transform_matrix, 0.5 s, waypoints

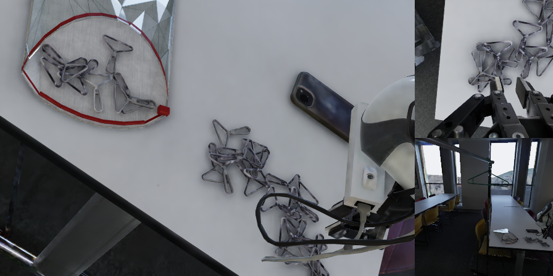R 478 -385 82, 1 0 -100, 89 -46 1, 24. Camera 302 210 696, 38 -52 -76, -22 -85 47
matrix: 0.461 0.887 0.008 0.478 0.887 -0.461 -0.002 -0.385 0.002 0.008 -1.000 0.082; gripper: 0.024

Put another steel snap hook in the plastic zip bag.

matrix: 0.432 0.902 -0.001 0.470 0.902 -0.432 0.005 -0.389 0.004 -0.002 -1.000 0.081
